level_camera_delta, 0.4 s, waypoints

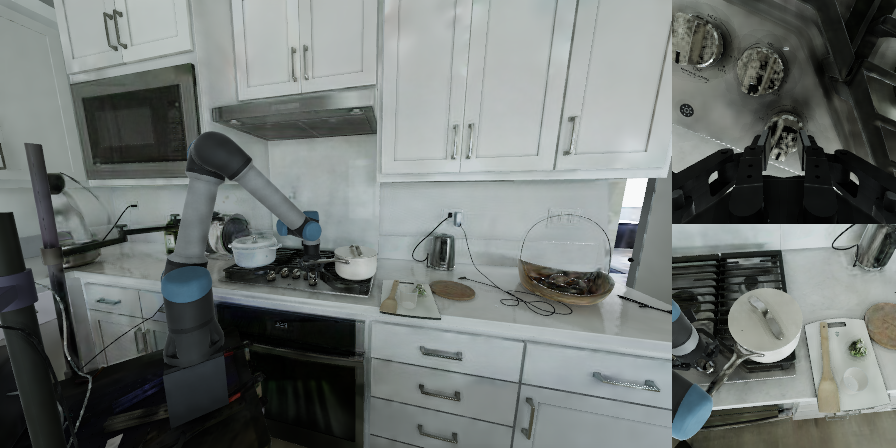R -115 411 1015, 0 100 0, 99 0 16, 26. Camera 465, 0 16 99, 100 1 0

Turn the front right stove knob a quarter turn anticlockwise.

R500500500500396500499
